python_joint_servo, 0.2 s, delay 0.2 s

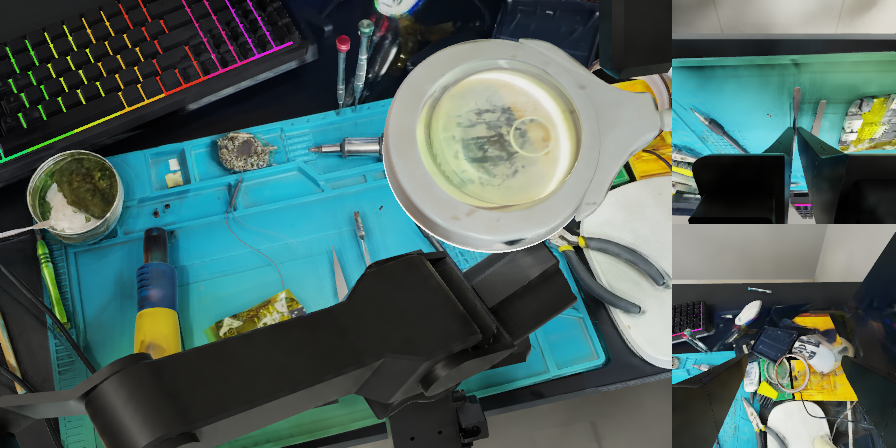R joints -1 68 65 -37 1 1, 351 -318 247, 75 -3 -66, -4 -100 0, 86. L joints -69 122 90 -48 -21 111, 215 -77 35, 39 -2 -92, -2 100 -3, 2. Camera -50 25 792, 44 -9 -89, -20 -98 1
right.servo_j([-0.013, 1.186, 1.127, -0.653, 0.015, 0.013])
right.gripper.move(0.086)
left.servo_j([-1.205, 2.125, 1.569, -0.840, -0.367, 1.943])
left.gripper.move(0.002)

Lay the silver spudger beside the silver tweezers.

left.servo_j([-1.200, 2.124, 1.530, -0.798, -0.366, 1.958])
left.gripper.move(0.000)
